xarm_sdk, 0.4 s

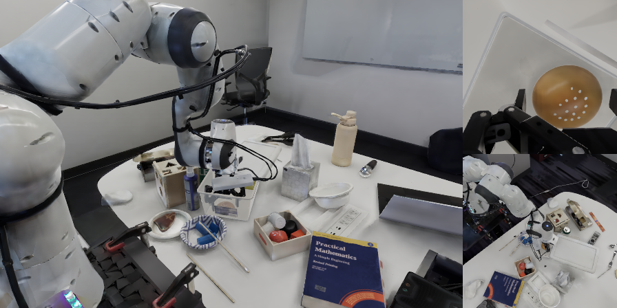R 561 159 11, -1 0 -100, -86 52 0, 88. Camera -17 -461 649, 63 64 -44, 70 -71 -2
arm.set_servo_cartesian([560.6, 158.6, 11.4, 179.8, -0.3, -121.1])
arm.set_gripper_position(848)

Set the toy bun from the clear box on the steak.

arm.set_servo_cartesian([561.8, 157.8, 9.0, 179.9, -0.1, -119.3])
arm.set_gripper_position(465)
